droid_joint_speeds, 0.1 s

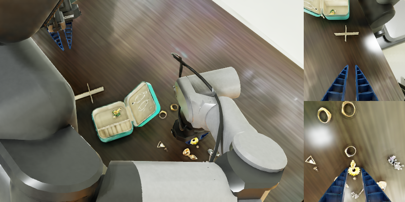R joints -65 -43 85 -86 114 -63 80, 349 -145 13, 0 0 -100, 97 -26 0, 28. L joints -14 74 -31 -105 -81 -69 4, 224 268 104, -18 -47 -86, -94 34 0, 15. Camera 32 -357 955, 28 35 -89, 78 -62 0

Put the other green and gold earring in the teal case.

[0.00, 0.00, 0.00, 0.02, -0.02, -0.01, -0.01, 0.83, 0.00, 0.00, 0.00, 0.00, 0.00, 0.00, 0.00, 0.84]
